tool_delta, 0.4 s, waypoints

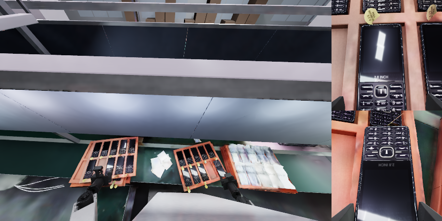R 485 927 67, 0 62 78, 95 -25 20, 55. L -431 831 77, -9 71 70, 99 4 10, 69. Base. Camera 1005, 1 78 62, 100 -1 0

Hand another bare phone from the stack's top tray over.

R496503503500500500496 L503495505502501499502 B500500500
